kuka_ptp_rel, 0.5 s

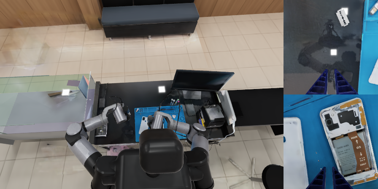R joints -47 -31 55 -110 -42 97 0, 301 -73 48, 16 -1 -99, -30 -95 -3, 12. L joints -60 60 -60 -113 64 82 22, 360 181 111, 17 1 -98, 1 -100 0, 13. Camera 30 36 1225, 45 -1 -89, -5 -100 -1

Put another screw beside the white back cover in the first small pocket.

R: PTP_REL {A1 -3.16, A2 3.90, A3 3.20, A4 11.37, A5 -7.02, A6 -4.92, A7 -0.01}
R: GRIP(13.4)
